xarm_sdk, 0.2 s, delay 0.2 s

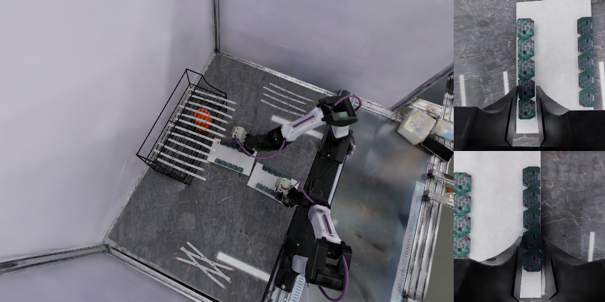R 398 -83 26, 74 7 -67, 9 -100 0, 23. L 154 58 43, 76 -3 -65, -6 -100 -2, 23. Camera 305 291 1142, 12 -28 -95, -91 -42 1
right.set_servo_cartesian([398.4, -82.5, 26.5, 179.8, -48.2, 5.6])
right.set_gripper_position(242)
left.set_servo_cartesian([153.9, 57.6, 43.4, -177.8, -49.7, -5.3])
left.set_gripper_position(241)

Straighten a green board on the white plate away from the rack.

right.set_servo_cartesian([398.3, -82.4, 26.5, 179.8, -48.2, 5.7])
right.set_gripper_position(0)
left.set_servo_cartesian([161.0, 45.3, 53.5, -179.6, -49.7, -4.0])
left.set_gripper_position(0)
